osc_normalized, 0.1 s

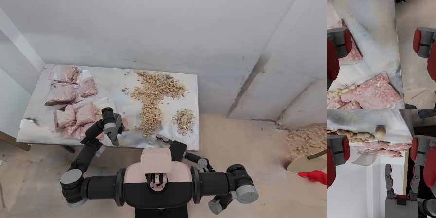R 358 44 35, 45 86 -24, -88 47 3, 106. L 381 296 116, 4 6 -100, -96 29 -2, 106. Camera -103 -20 1335, 51 -2 -86, -3 -100 0

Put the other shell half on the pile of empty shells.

[0.000, 0.000, 0.000, -0.001, -0.002, 0.004, -0.99, 0.000, 0.000, 0.000, 0.000, 0.000, 0.000, -1.00]
